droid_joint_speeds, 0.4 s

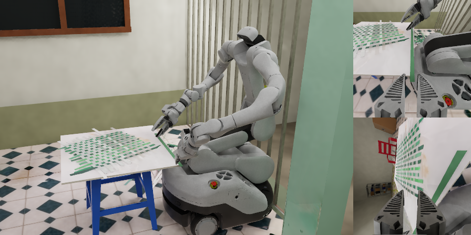R joints -93 -53 -21 -132 125 21 -25, 497 -140 74, 79 33 -52, -47 -21 -86, 48. L joints 29 67 64 -85 -28 -3 -62, 460 177 30, 0 -67 -74, -100 0 -1, 40. Camera 1017 1619 835, -33 -88 -34, -94 35 0

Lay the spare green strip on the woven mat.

[-0.53, -0.43, 0.80, -0.14, 0.24, -0.16, 0.00, 0.58, 0.02, -0.05, 0.02, 0.05, 0.03, -0.03, 0.03, 0.76]
